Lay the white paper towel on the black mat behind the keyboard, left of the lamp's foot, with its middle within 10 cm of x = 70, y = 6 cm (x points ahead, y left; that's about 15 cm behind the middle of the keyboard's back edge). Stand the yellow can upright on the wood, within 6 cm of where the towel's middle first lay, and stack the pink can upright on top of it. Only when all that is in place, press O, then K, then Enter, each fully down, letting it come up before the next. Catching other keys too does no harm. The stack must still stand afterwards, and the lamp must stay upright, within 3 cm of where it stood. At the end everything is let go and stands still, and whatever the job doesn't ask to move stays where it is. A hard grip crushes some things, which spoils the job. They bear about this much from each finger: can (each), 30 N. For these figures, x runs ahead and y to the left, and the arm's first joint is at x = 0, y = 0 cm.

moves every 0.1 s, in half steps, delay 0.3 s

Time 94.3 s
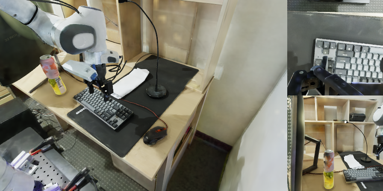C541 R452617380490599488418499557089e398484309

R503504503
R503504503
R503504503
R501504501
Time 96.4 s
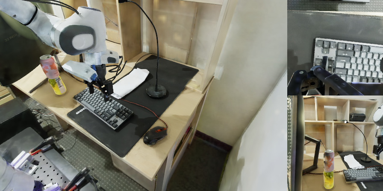C541 R452618380491599488418499557089e398484309

hold
hold
hold
hold
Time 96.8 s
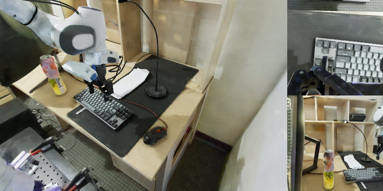C541 R452618380491599488418499557089e398484309

done
